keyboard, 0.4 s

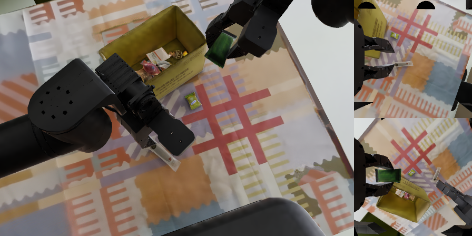R 103 606 348, -27 96 0, -88 -25 40, 44. L -44 662 159, 13 99 1, -72 10 -69, 39. Camera 793, 0 96 28, 100 0 0

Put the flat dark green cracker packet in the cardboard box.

R> a97 r5 w31 i1 e3 j3 x2 L> d6 f63 s21 k4 q7 j3
